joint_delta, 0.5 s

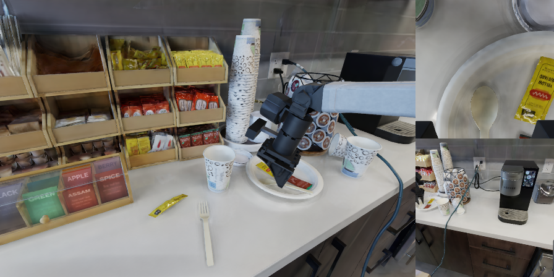R joints 15 148 137 -66 -5 -17, 494 137 31, 20 15 -97, 54 -84 -2, 31. Camera 180 538 400, 79 -40 -46, -44 -90 2

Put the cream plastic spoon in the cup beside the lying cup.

R505507481530511510501
